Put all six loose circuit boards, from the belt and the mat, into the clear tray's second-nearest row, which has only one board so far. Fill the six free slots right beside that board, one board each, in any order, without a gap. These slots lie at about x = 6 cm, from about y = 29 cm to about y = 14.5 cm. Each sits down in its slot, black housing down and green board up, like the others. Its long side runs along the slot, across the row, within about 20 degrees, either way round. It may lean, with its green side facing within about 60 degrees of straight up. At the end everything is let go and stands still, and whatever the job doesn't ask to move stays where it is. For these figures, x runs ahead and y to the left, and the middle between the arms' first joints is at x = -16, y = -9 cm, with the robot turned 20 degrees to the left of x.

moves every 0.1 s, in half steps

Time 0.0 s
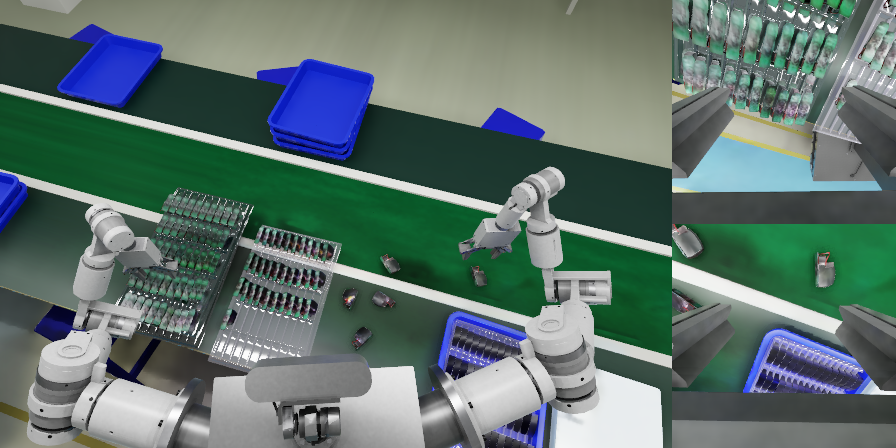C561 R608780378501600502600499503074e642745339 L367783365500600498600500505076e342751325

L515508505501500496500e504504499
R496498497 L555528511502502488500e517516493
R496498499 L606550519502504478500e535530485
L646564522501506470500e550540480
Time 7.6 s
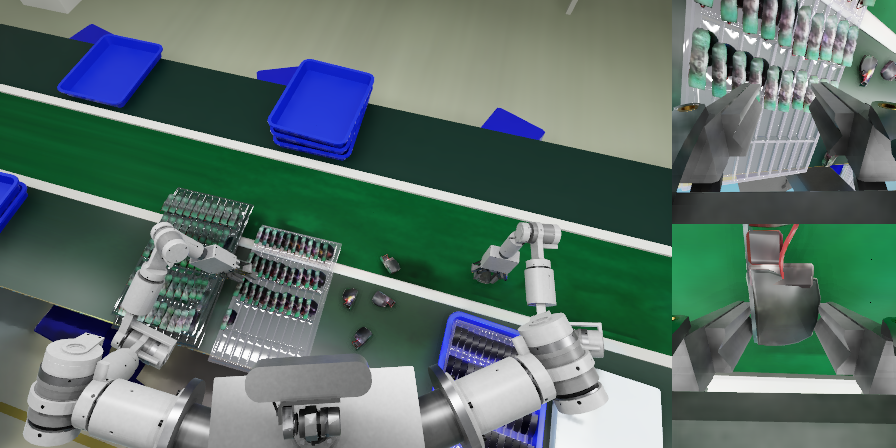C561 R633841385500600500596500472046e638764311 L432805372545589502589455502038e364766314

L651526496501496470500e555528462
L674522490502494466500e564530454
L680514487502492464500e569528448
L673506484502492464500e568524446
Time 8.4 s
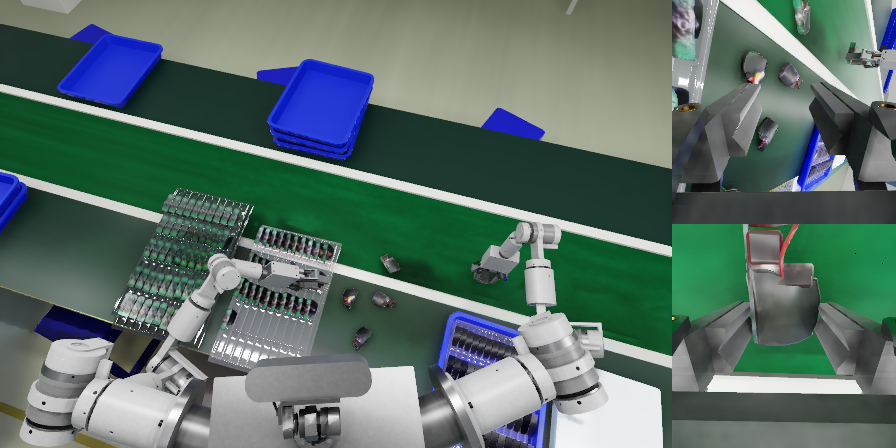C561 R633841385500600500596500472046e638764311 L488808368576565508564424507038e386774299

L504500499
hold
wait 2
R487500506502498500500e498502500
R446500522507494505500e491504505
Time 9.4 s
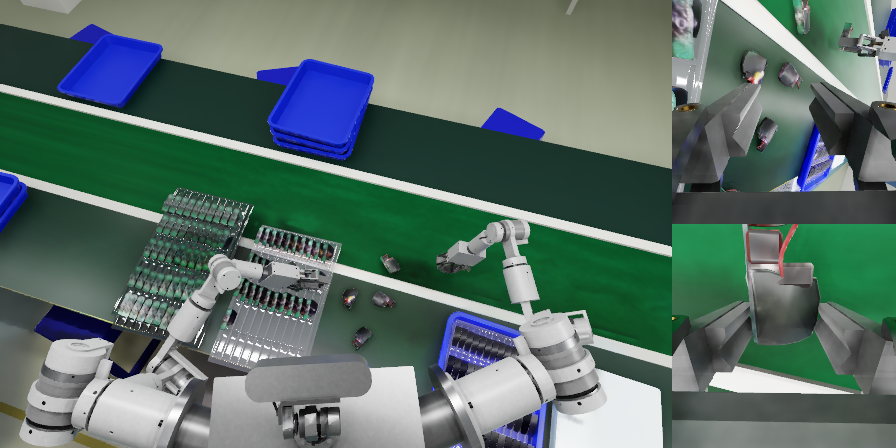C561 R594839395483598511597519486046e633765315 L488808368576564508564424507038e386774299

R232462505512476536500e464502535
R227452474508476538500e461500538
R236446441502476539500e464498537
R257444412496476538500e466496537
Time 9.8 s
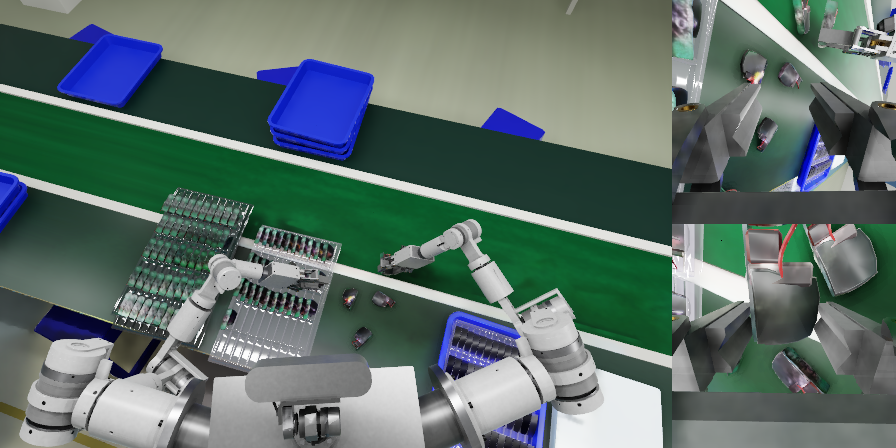C561 R538830387455589510589545503046e626766322 L488808368576564508564424507038e386774299

R290444397491478533500e468494535
R330450389487482528500e473494532
R371460398488486522500e480494525
R412472419490488515500e483494519
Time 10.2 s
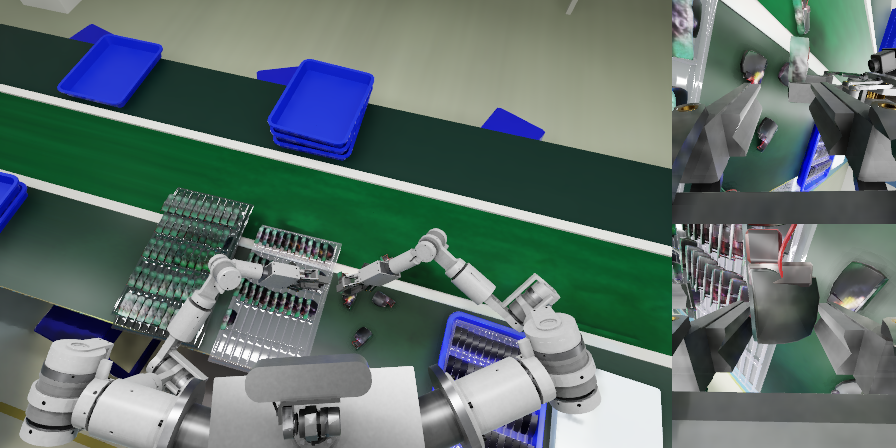C561 R506821367439579497579561508046e621765328 L488808368576564508564424507038e386774299

R449482451493492507500e488496514
R481492483e495498505
R496498497
hold
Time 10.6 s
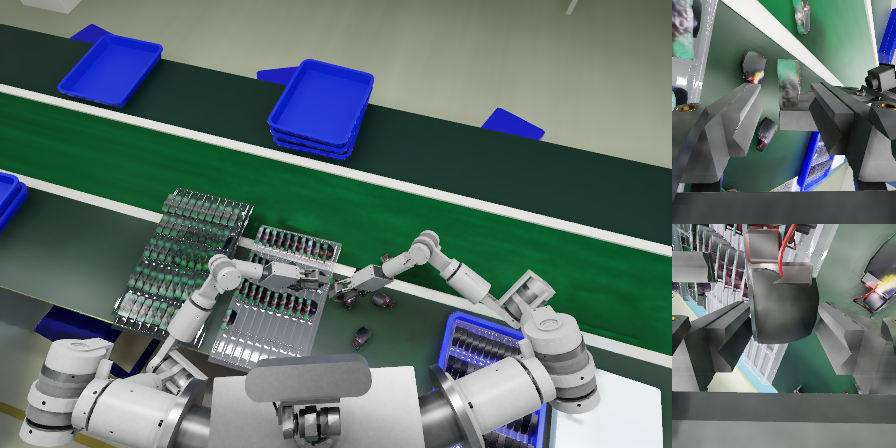C561 R500819361437577493577564509046e619764330 L488808368576564508564424507038e386774299

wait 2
R490494498
R478488498
R474484498
R476484498
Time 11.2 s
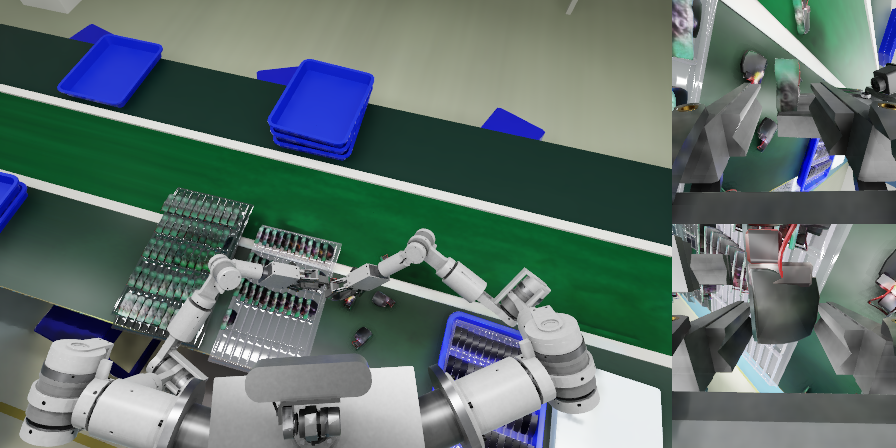C561 R496817361436577493576564508046e616764331 L488808368576564508564424507038e386774299

R486492500
R486490500
R480484497
R478480496
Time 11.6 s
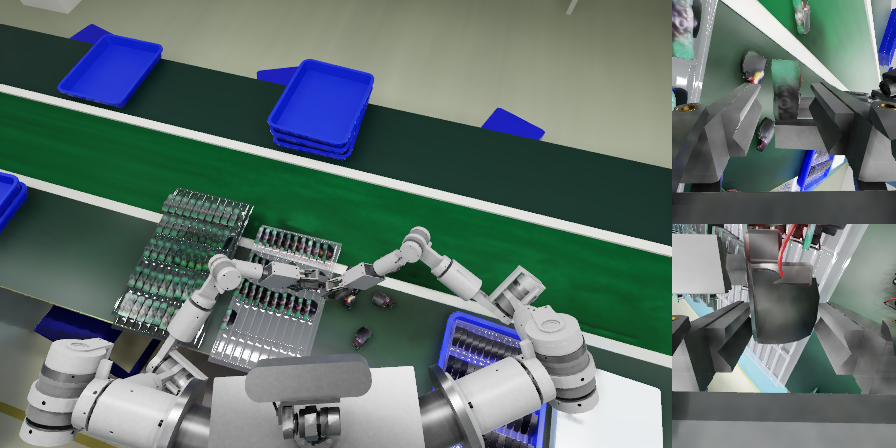C561 R492814361436577493576564508046e613764333 L488808368576564508564424507038e386774299

R478482498
R486490500
R496496499
hold
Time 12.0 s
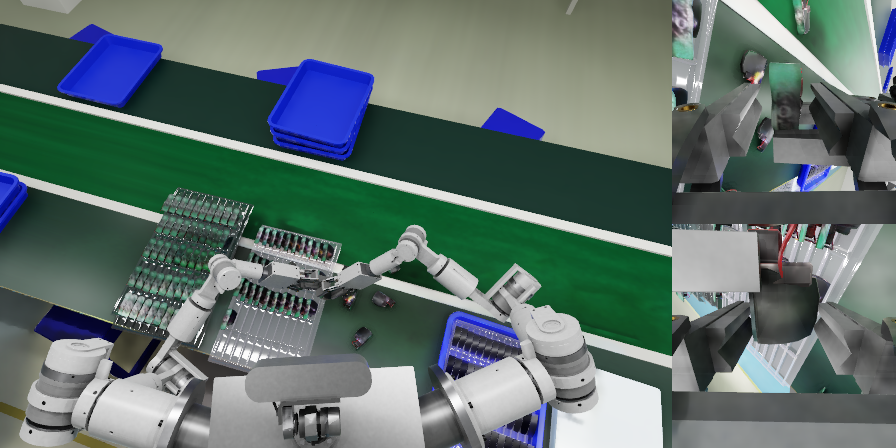C561 R490812360436577493576564509046e611763334 L488808368576564508564424507038e386774299

hold
L500500500500500500495
L500500500500500500495
L500500500500500500495
L500500500502500500489e483498507
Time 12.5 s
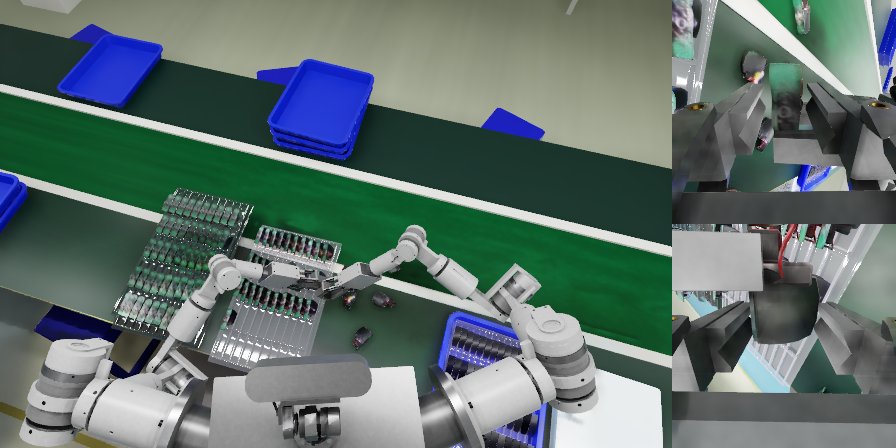C561 R490812360436577493576564509046e611763334 L488808368576564508564424507032e386774299

L500500500502500500495e483498507
L498502500500500500489
L500500500500500500489
L500498500500500500495
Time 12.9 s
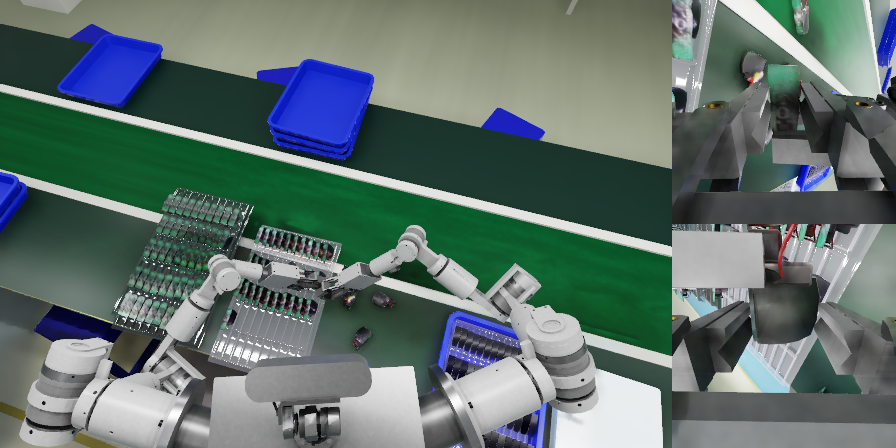C561 R490812360436577492576564509046e611763334 L488808368576564509564423507022e384774299

R500500500500500500519 L500500500500500500489
R500500500500500500519 L500500500500500500495
R510492500500500500515 L500500500500500500495
R519486497 L500500500500500500495
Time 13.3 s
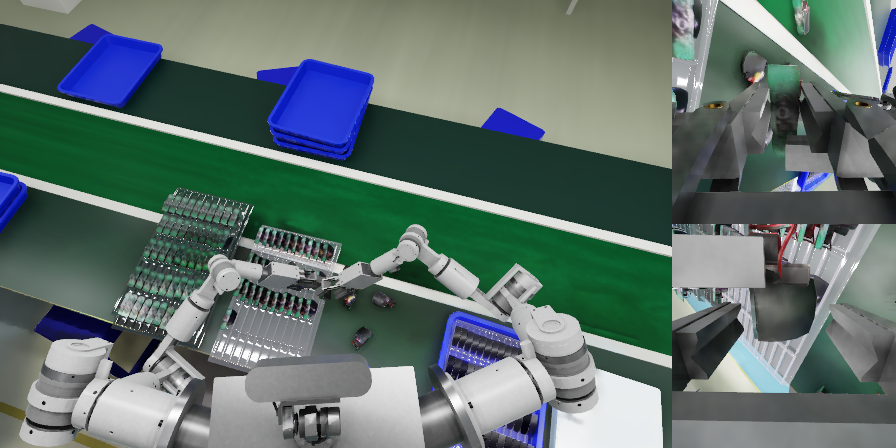C561 R491811360436577493576564509063e612763334 L488808368576564509564423507022e383774299

R523484496 L500500498500500500505
R525484496
R525484496
R523486498
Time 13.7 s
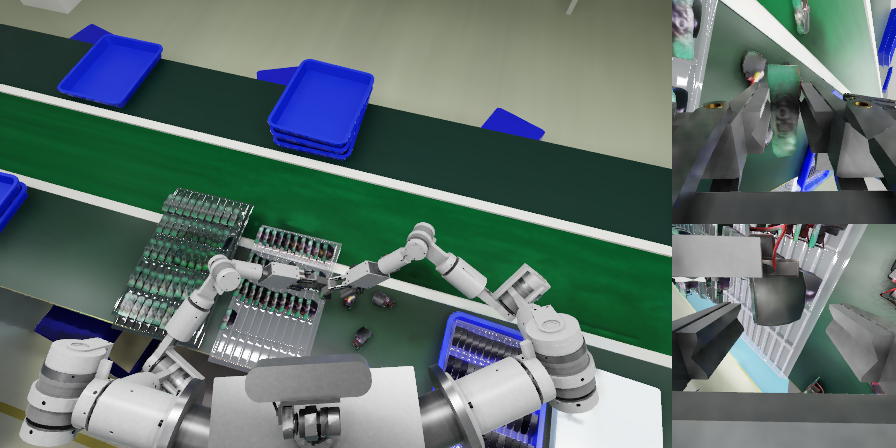C561 R496807359436577493576564509063e616762334 L488808368576564509564423507022e383774299

R512492498
hold
hold
hold
L497508491499502504500e501498504
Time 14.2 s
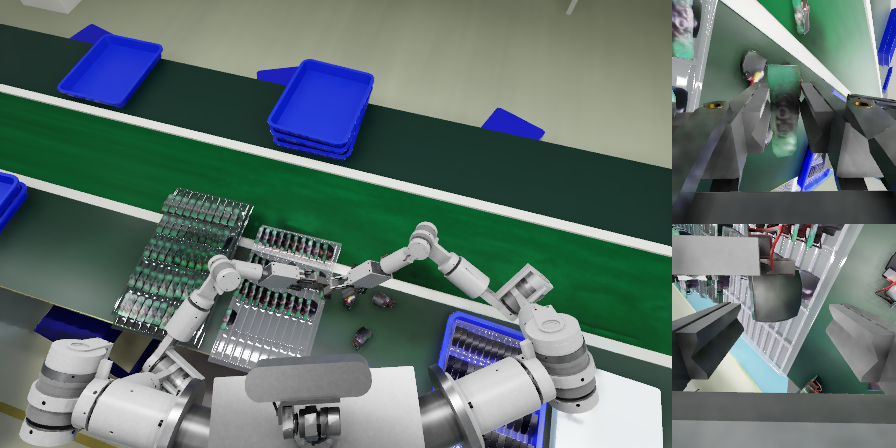C561 R497807359436577493576564509063e617762334 L488808368576565508564424507022e383774300

L490526464497510518500e504496511
L472550433497520534500e507492521
L448562419496524548500e510490528
L417566422499524559500e511488530
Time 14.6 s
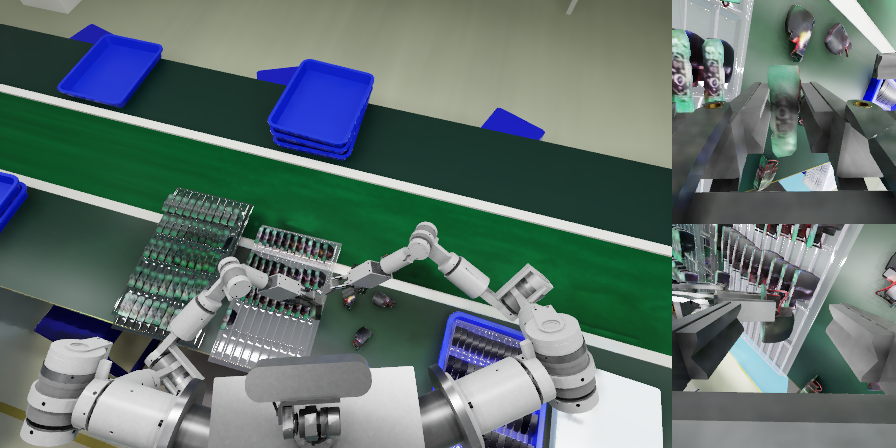C561 R497807359436577493576564509063e617762334 L482817355560580498580440501022e384773303

L397556437504522563500e513486533
L384540455506518564500e513486531
L387522473509512556500e512488528
L407506489509506544500e507490519
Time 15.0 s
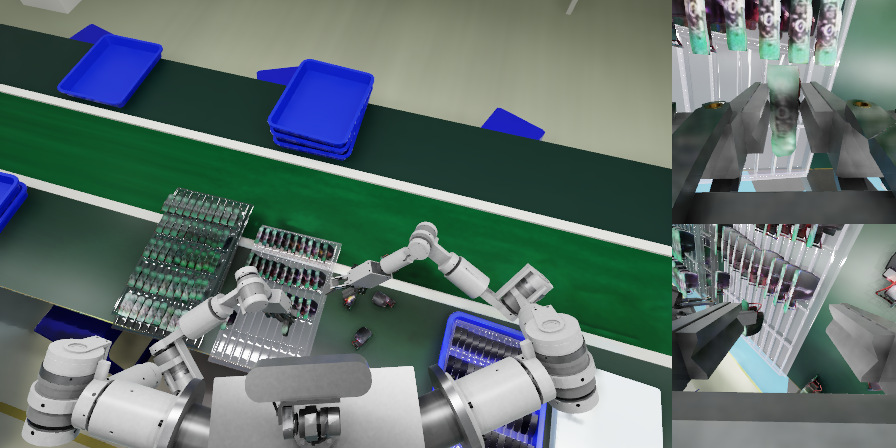C561 R497807359436577493576564509063e617762334 L457827345515599497598485488022e387770309

L442500497506504527500e506494513
L478498500502502511500e503498505
hold
hold
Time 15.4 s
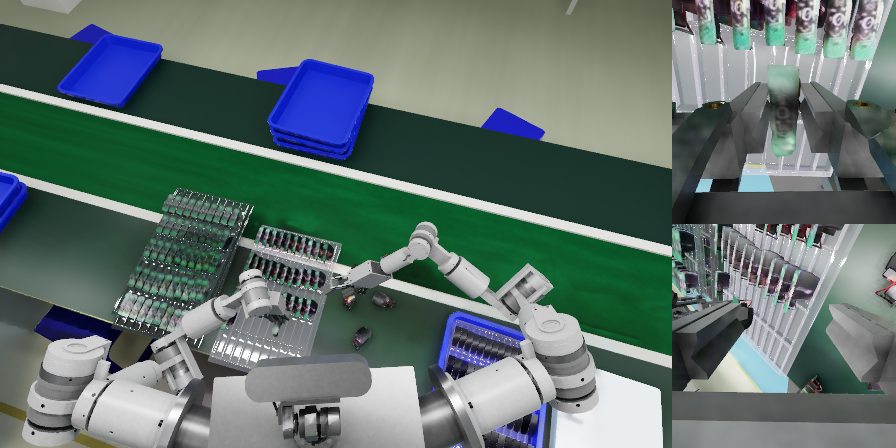C561 R497807359436577493576564509063e617762334 L452827345507600499599493486022e388769310

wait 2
R500502498502498500500e500502498
R499508492504492499500e498502498
R500518486509484495500e494500501
R504524478515476492500e489500502
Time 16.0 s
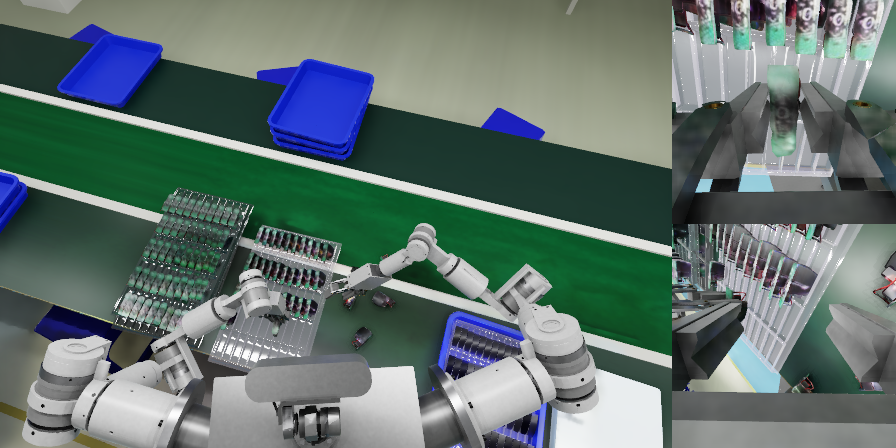C561 R497808357438578492576563515063e617762334 L452827345507600499599493486022e388769310

R505530470520468491500e487502504
R505536466522462489500e483502503
R508540463524456490500e481502505
R512542461526450488500e479500505
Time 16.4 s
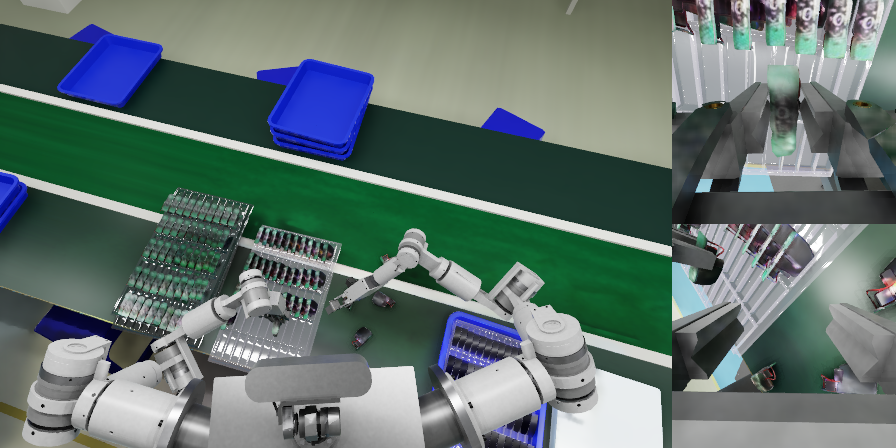C561 R499816351447584489572552546063e613763335 L452827345507600499599493486022e388769310

R516546462527446486500e477500506
R518546462527442486500e474500508
R522546463527440486500e474500508
R526542468527438486500e475498506
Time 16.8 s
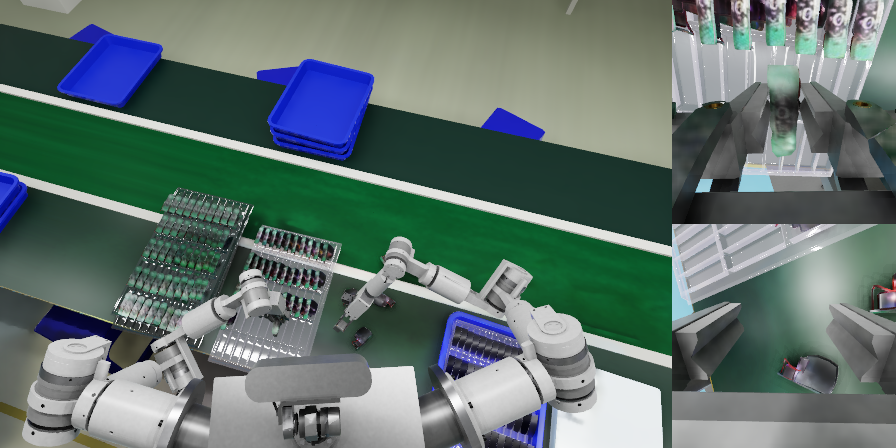C561 R503825342461591486548533581063e608762336 L452827345507600499599493486022e388769310

R529540470527436486500e472498508
R530538475525436484500e472498508
R531536481523436483500e470498507
R531532485521436485500e475498506
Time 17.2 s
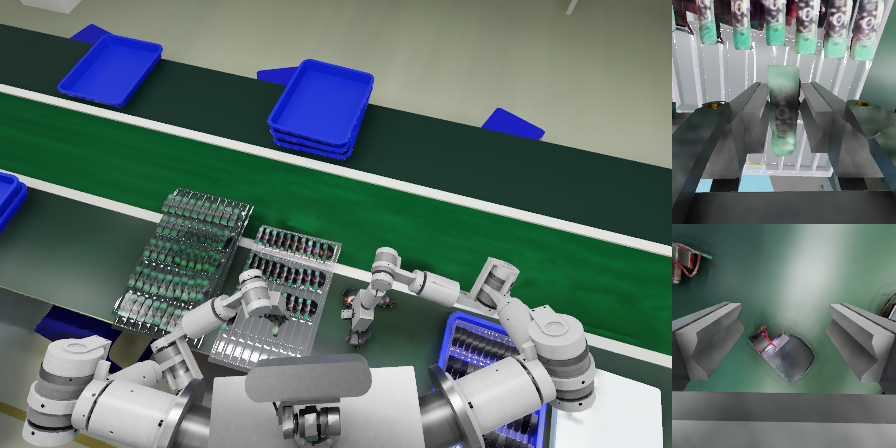C561 R509834337478597489505512599063e602762338 L452827345507600499599493486022e388769310

R532528489518440487500e477496506
R529522495516446486500e477496506
R527518498514450486500e477496504
R524516500512454488500e479496505
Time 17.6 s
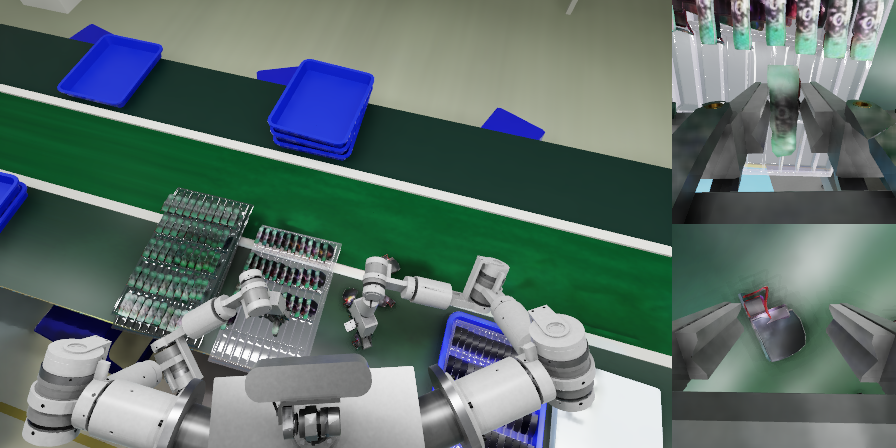C561 R516839335492600495465502594063e598761339 L452827345507600499599493486022e388769310

R520512501510462489500e483496503
R516510501508470491500e485498504
R512506502505478493500e489498502
R508504501503486494500e494500501
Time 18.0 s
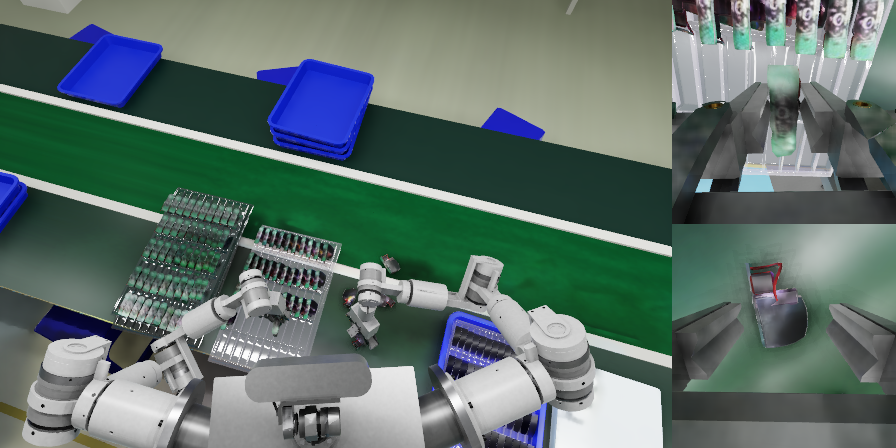C561 R520841335500600500443500582063e595761340 L452827345507600499599493486022e388769310

Re498500500
hold
hold
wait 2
R504504503500494500500 L502512500
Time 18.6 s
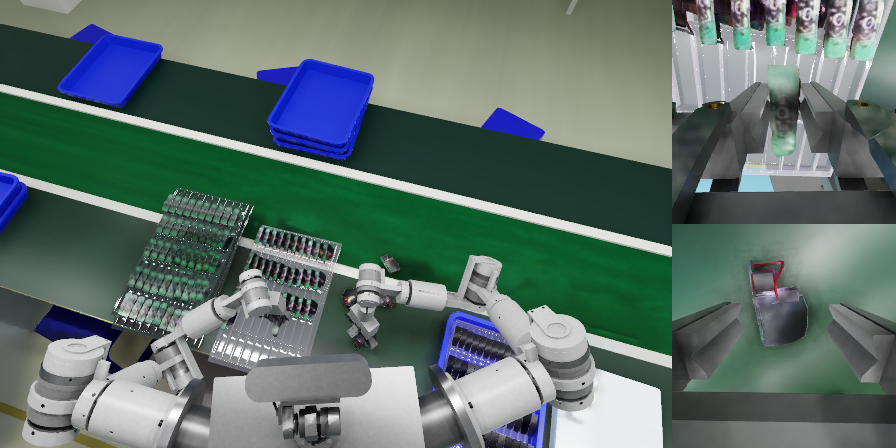C561 R520841335500600500442500582063e594761340 L452827345507600499599493486022e388769310

R510510504500488500500 L502522500
R511512506500486500500e515512484 L502524500
R511512506500486500500e514516478 L502524500e484496510
R512518504500494500500 L502524502e482494513
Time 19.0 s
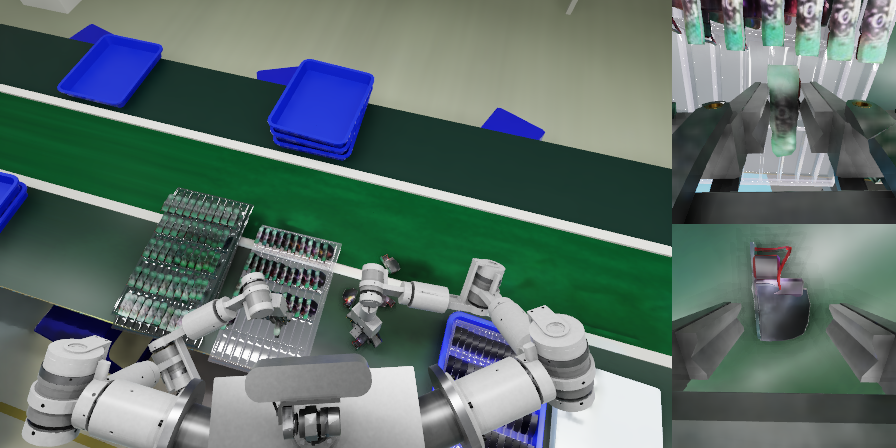C561 R522843336500600500434500575063e596762337 L452832345507600499599493486022e386769310

R509524506 L502524502
R507524505 L500524502
R507524505e508516475 L500526500
R506518503500500500495e504518472 L500522500502502502500
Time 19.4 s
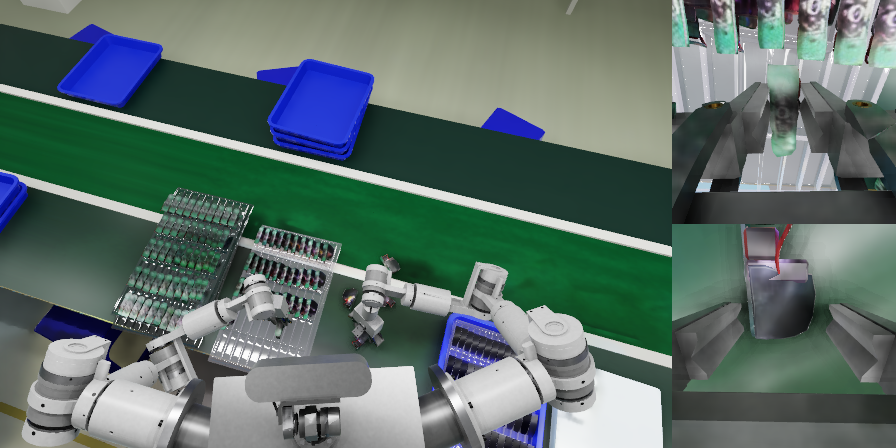C561 R523848338500600501433500574063e598764335 L453836345507600499599493487022e384769310

R502512498500502500495 L498518500501506506500e497492516
R500506500500500500495 L500514498503514517500e523482532
R500502500500500500489 L504512501506520527500
R500500500500500500489 L508506499504514523514
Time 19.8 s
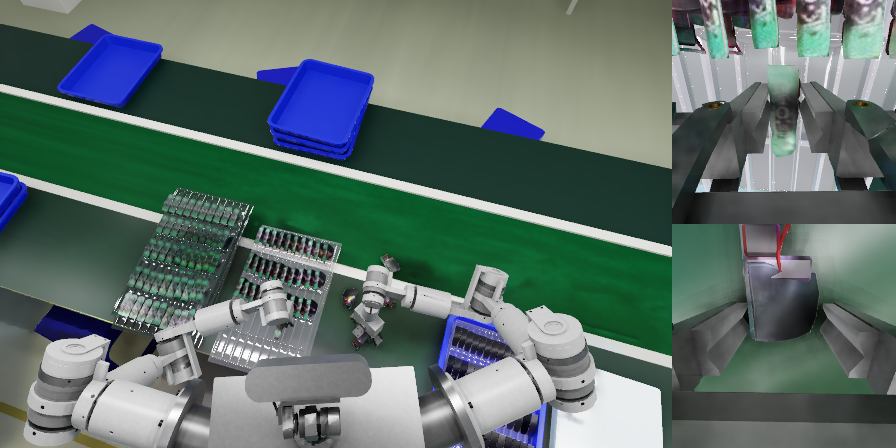C561 R524849338501600501434500575051e598765333 L453840345493600501597507477023e390766315

R500500500500500500489e500508486 L506500501504508515509
R498488500500500500489e498506488 L504488501503504507506
R500478498500500500495 L504478501e500486524
R500472500500500500489 L502474500e497484530
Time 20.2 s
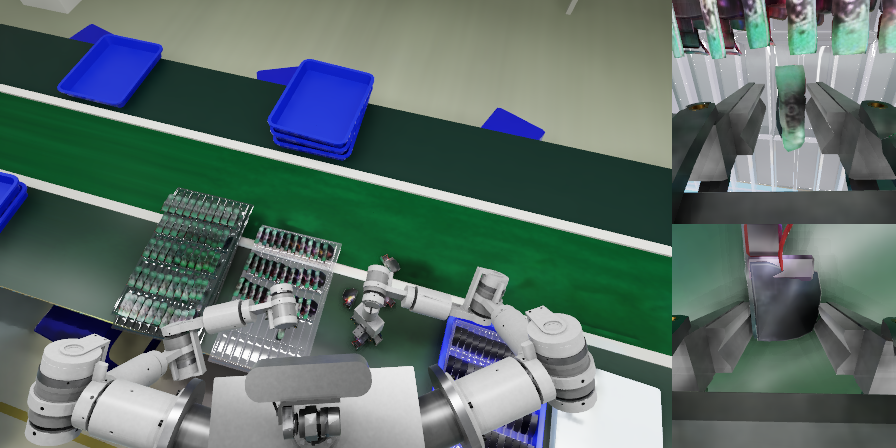C561 R524847337501600500433500575046e598766332 L454837345488599503596512475032e394764318

R500472500500500500495 L502472500
R500472502500500500495 L504472499500500500508
R500472502500500500495 L506474499500500500508
R500482502500548500505 L504484499500500500507
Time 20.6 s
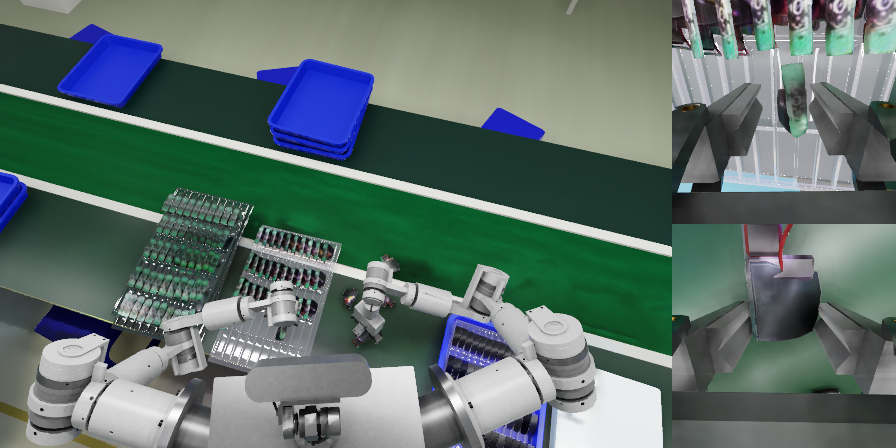C561 R523841338500600501440500580046e597766332 L454832345488599504596513474038e395763321

R500494500500596502500 L502494498e497488520
R501500496500608502500 L500500500e492486523
R500502498500608500500
R500502498498608500500
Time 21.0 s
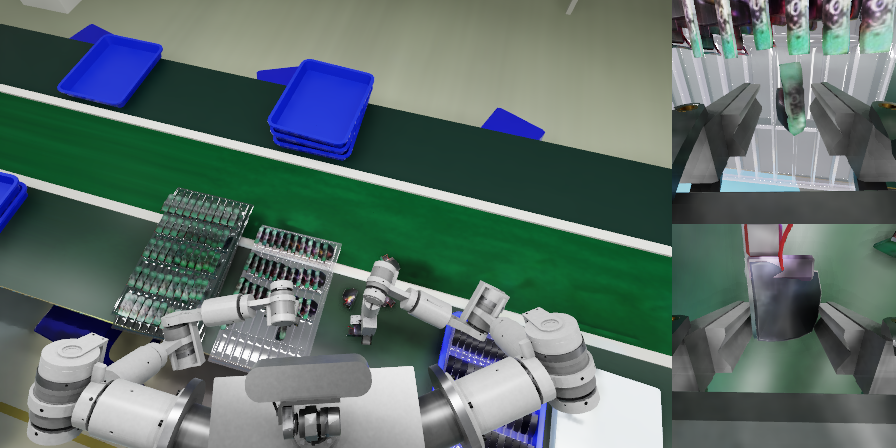C561 R523840339500600501516499599046e594771322 L454832344488599503596512474038e394761323

R500500498498608500500
R503500496500560500500
R501502496500512500500 Le498492512
Le498492510
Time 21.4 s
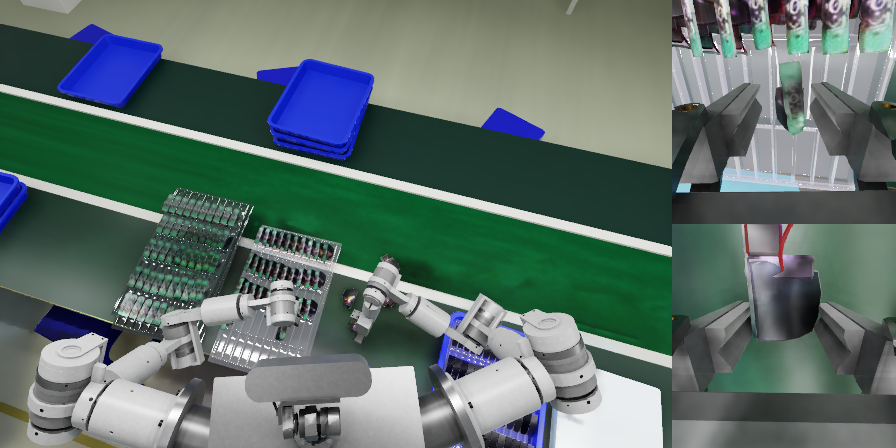C561 R523840338499600500550500586046e592773315 L454832344488599503596512475038e394761324

hold
hold
hold
hold
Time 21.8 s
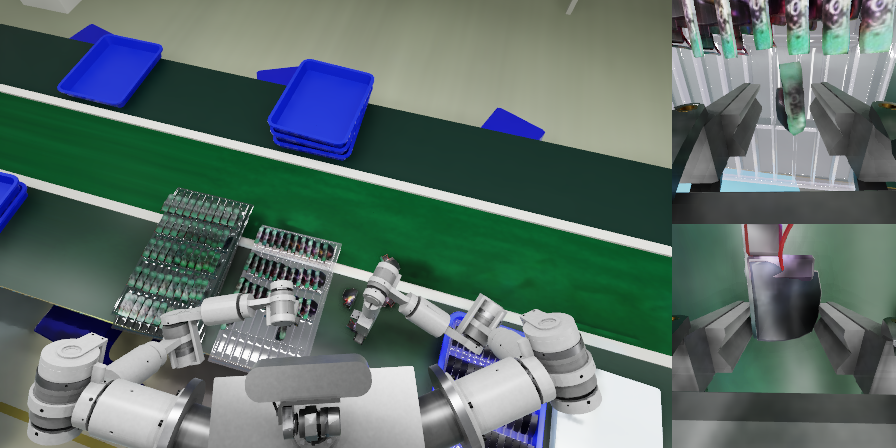C561 R523841338500600501550500587046e592773315 L454832344488599503596512474038e394761324

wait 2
L511500496497498495500e500502498
L540500488491498482500e496510487
L574496484485494465500e490518474
L600484486482490450500e484526461
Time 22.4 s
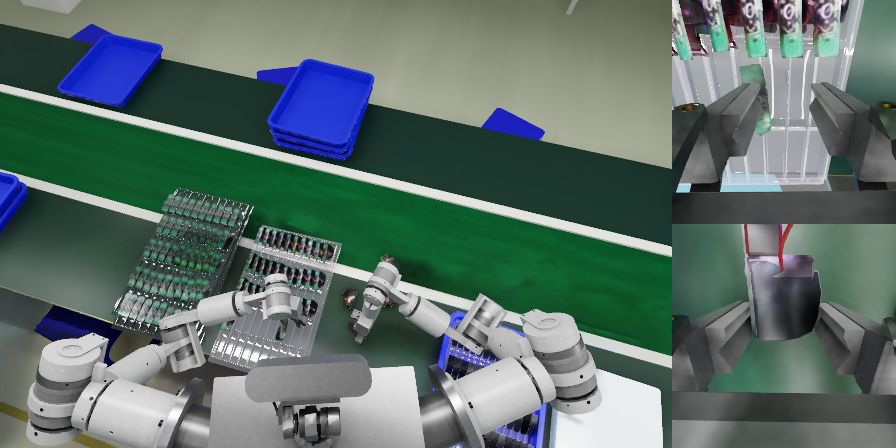C561 R523841338500600501550500587046e592773315 L465831343506600496597493477038e392763321

L613468500481486440500e482532450
L612452524484480435500e481534444
L595438550491474434500e480534438
L567430576496470437500e478532434
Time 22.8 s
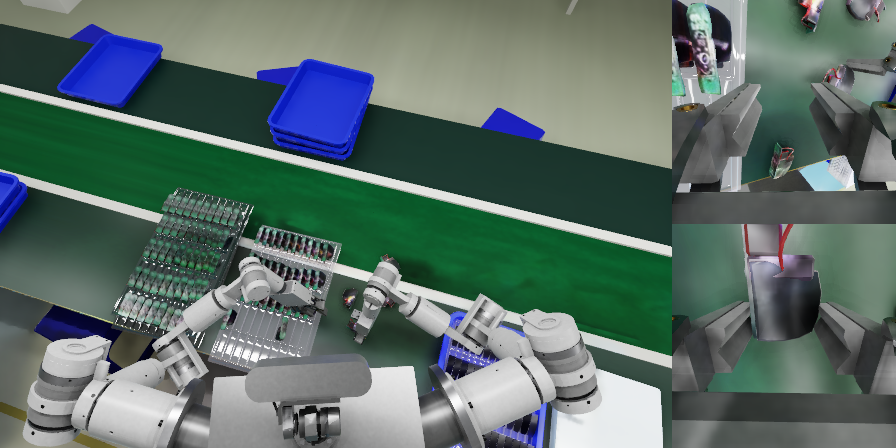C561 R523841338500600501550500587046e592773315 L487819350552585492585447493038e388770310

L534434591501466443500e482528436
L506446590503468456500e485522445
L487460577503474468500e491516458
L488476549503482482500e494508475
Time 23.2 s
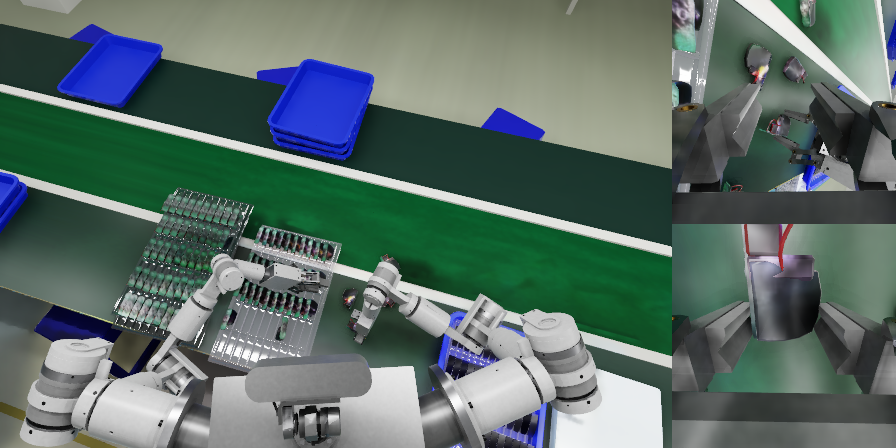C561 R523841338500600501550500587046e592773315 L489809366574567506567426506038e386774300

L495492517501492494500e498504489
hold
hold
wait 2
R494500501497506504500e504500503
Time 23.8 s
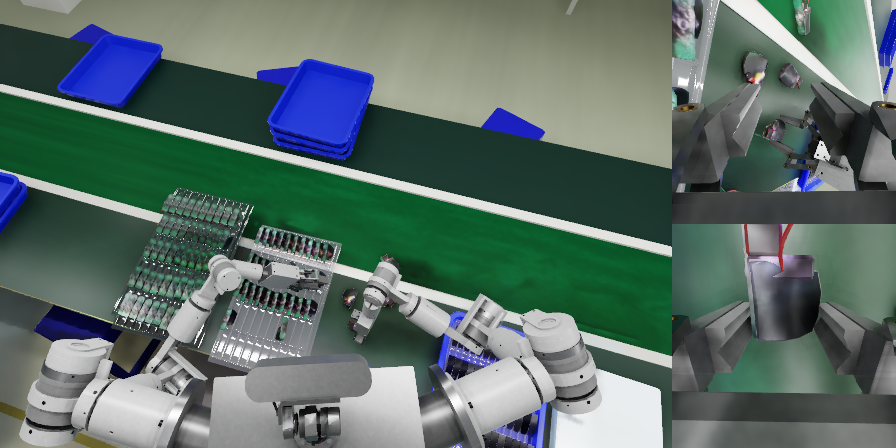C561 R523841338499600500551500586046e592773315 L488808368576565509564424507038e385774298

R479500505492520515500e515498507
R458494511485536528500e531498511
R441484525478552537500e542496515
R430464541473562544500e550492518
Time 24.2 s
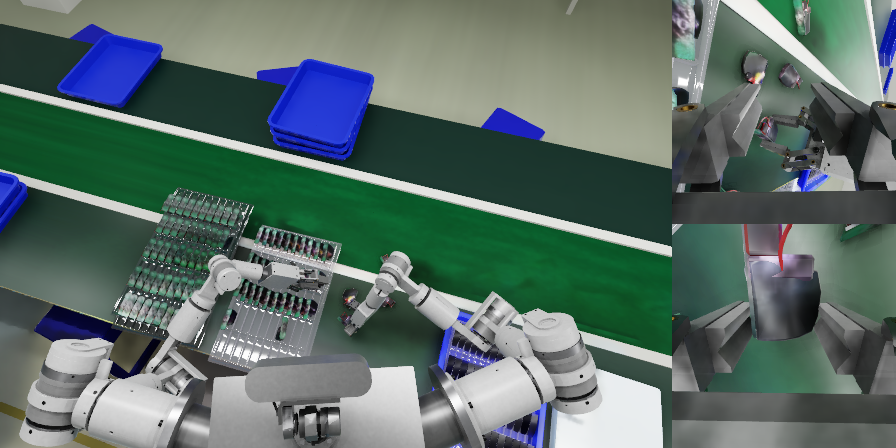C561 R513838342476597491572524565046e599773317 L488808368576565509564424507038e385774298

R430442559470568548500e556490519
R437426575468568545500e556490517
R452418581469562542500e548490514
R470426574476550535500e541490511
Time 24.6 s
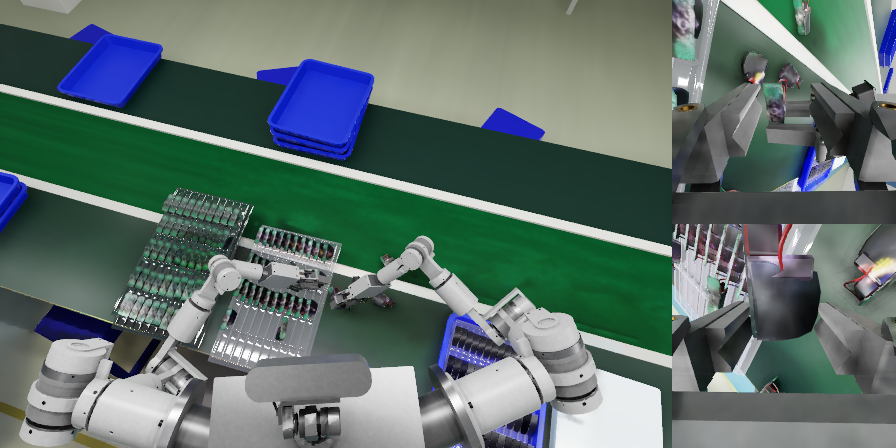C561 R501825355445583490580556523046e608771320 L488808368576565509564424507038e385774298

R484452550486530522500e528494504
R495482519495510507500e508498501
R500496502
hold
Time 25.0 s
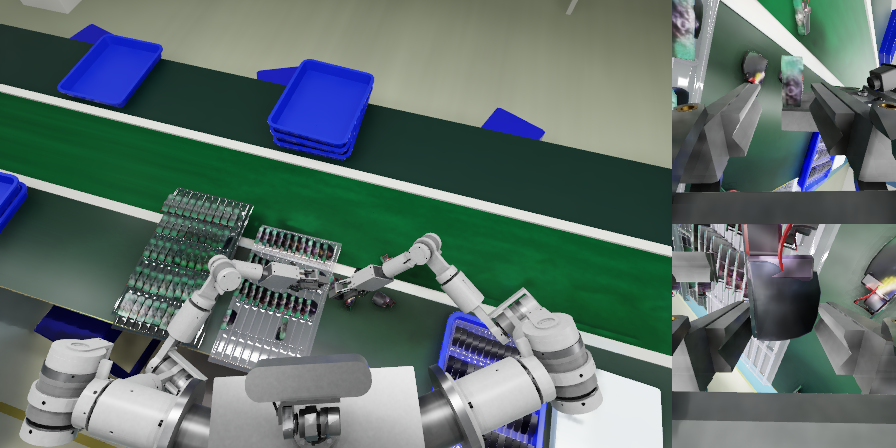C561 R500819361436577493576564510046e611770321 L488808368576565509564424507038e385774298

hold
hold
R490496498
R484492497
R482492497
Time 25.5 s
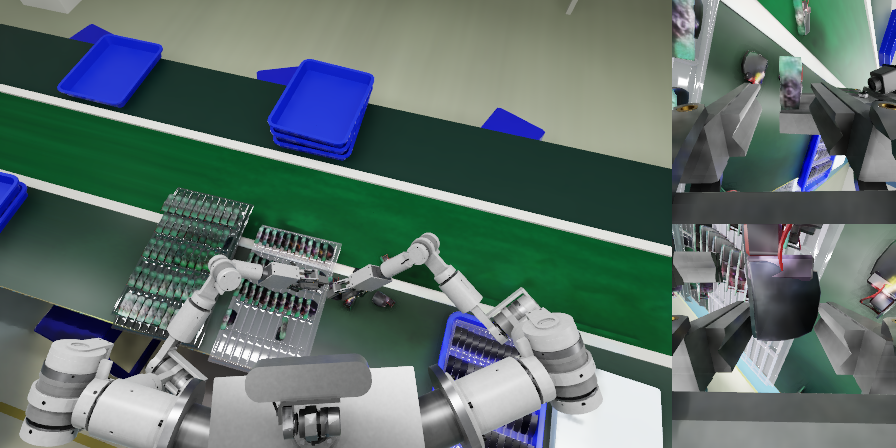C561 R498818361436577493576564509046e610770321 L488808368576565509564424507038e385774298

R482494499
R484494497
R486494498
R492496499
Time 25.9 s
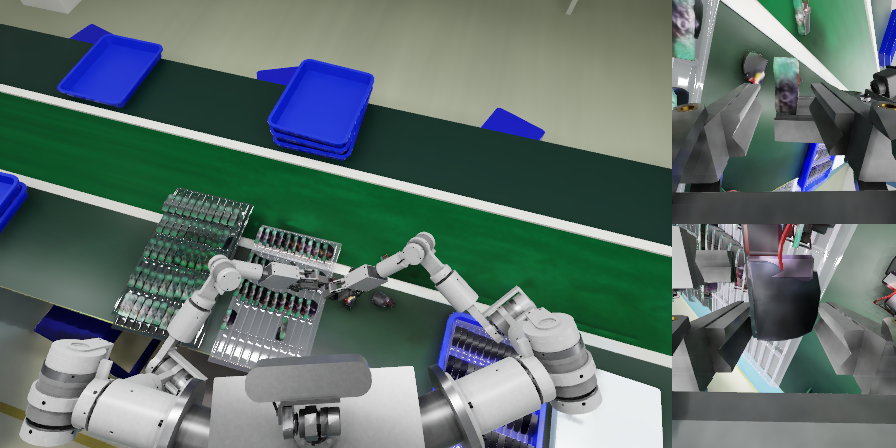C561 R495817361436577493576564509046e607770322 L488808368576565509564424507038e385774298

R488490498
R482486497
R476482498
R478482498
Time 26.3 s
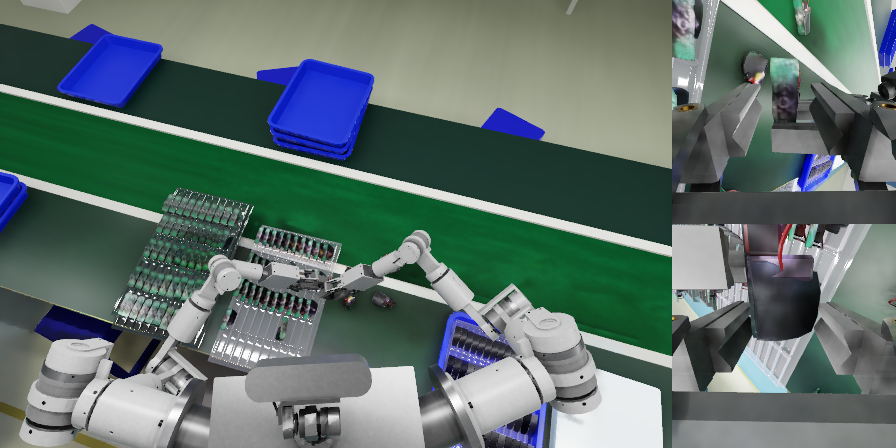C561 R491814360436577493576564509046e605770323 L488808368576565509564424507038e385774298

R486488498
R496496499
hold
hold
L500500500500500500495
